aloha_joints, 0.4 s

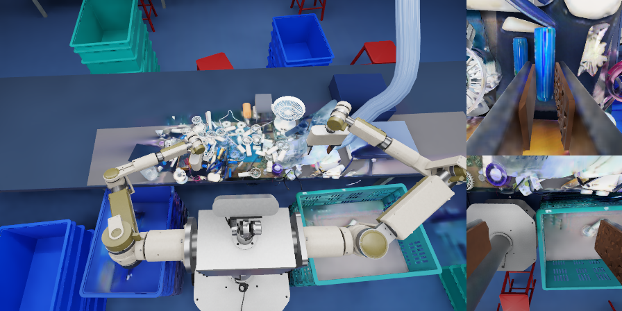R joints 17 36 -109 -74 -100 -124, 424 -363 334, -2 1 -100, 1 -100 -1, 84. L joints 18 65 -85 -74 81 36, 503 217 55, 0 0 -100, -99 13 0, 13. Camera -131 25 1338, 47 0 -88, -2 -100 -1
[0.318, 1.137, -1.489, -1.291, 1.418, 0.628, 0.16, 0.299, 0.634, -1.898, -1.300, -1.744, -2.163, 1.00]

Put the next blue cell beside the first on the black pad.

[0.318, 1.113, -1.508, -1.292, 1.416, 0.695, 0.12, 0.299, 0.634, -1.898, -1.300, -1.744, -2.163, 1.00]
